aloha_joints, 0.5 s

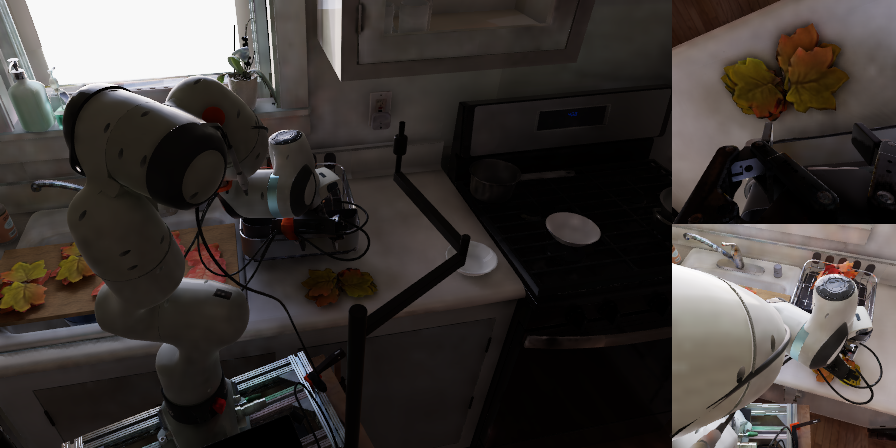R joints -33 -16 -26 -158 -26 153 -2, 227 -372 129, 4 -23 -97, 57 81 -16, 77. Camera -635 10 936, 71 -35 -61, -44 -90 1
[-0.583, -0.285, -0.462, -2.752, -0.450, 2.676, -0.043, 0.89]

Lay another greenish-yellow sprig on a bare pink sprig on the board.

[-0.584, -0.232, -0.485, -2.721, -0.448, 2.700, -0.087, 0.89]
